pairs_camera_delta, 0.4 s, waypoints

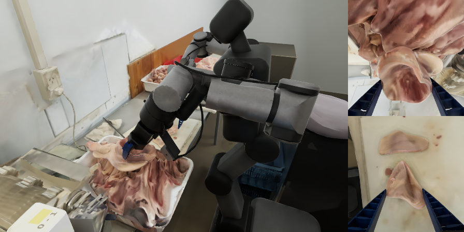R -5 49 1132, -14 97 18, -86 -21 47, 68. L -126 101 668, -44 63 64, -45 46 -77, 82. Camera 677, 0 -86 -52

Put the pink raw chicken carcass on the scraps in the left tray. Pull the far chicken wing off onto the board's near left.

R: position x=+0 y=+5 z=+3 rotation rx=+0.0 ry=+0.1 rz=+0.1 grip=-39 | L: position x=+0 y=+5 z=+3 rotation rx=+0.1 ry=+0.4 rz=+0.6 grip=-40
